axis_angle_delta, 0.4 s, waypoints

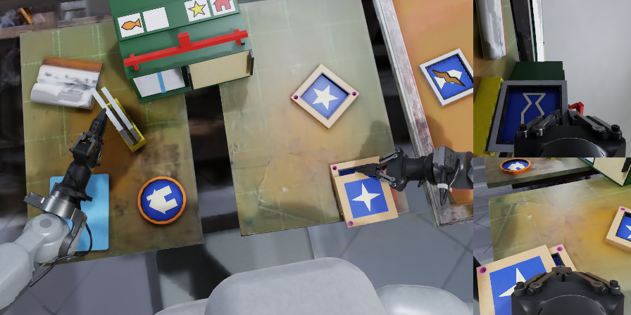R 302 -316 33, 25 66 -70, 94 -35 1, 2. L 502 222 149, 88 -48 -1, 0 0 100, 13. Camera 112 5 1153, 24 -4 -97, -18 -98 0

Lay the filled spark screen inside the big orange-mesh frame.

right position: -0.2 0.0 -0.2; rotation: -0.19 0.94 0.30 0.6; gripper: 0.2
left position: -0.2 -0.1 -0.3; rotation: 0.17 -0.14 0.97 1.0; gripper: 0.0
